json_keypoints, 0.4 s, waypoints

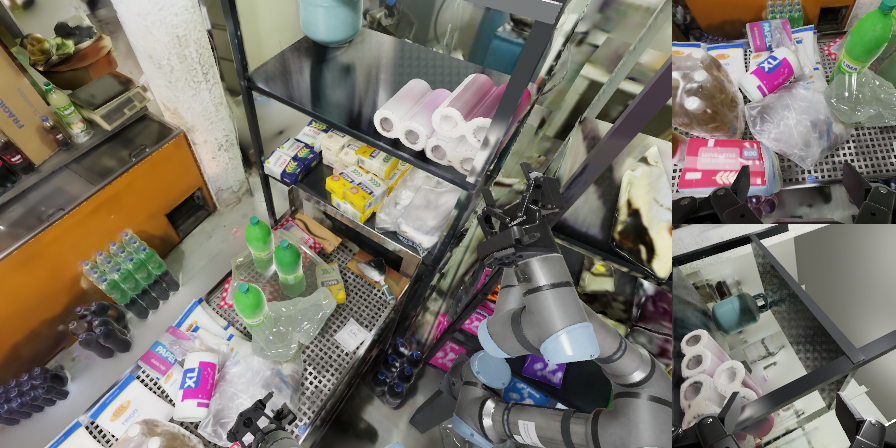R 240 -280 865, 72 -66 19, -41 -19 89, 88. L 374 313 418, 49 1 -87, -1 -100 -1, 87. Camera 178 274 1341, 38 -45 -81, -76 -65 0
{"right": {"points": [152.7, -200.5, 841.7, 261.6, -269.9, 816.8, 217.6, -290.0, 912.9]}, "left": {"points": [315.1, 311.9, 522.5, 373.8, 258.9, 417.5, 374.7, 366.3, 418.7]}}

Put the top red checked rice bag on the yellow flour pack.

{"right": {"points": [152.3, -201.2, 843.2, 261.0, -270.9, 818.7, 216.9, -290.8, 914.4]}, "left": {"points": [410.4, 207.4, 489.1, 483.8, 153.7, 394.1, 466.5, 259.3, 382.1]}}
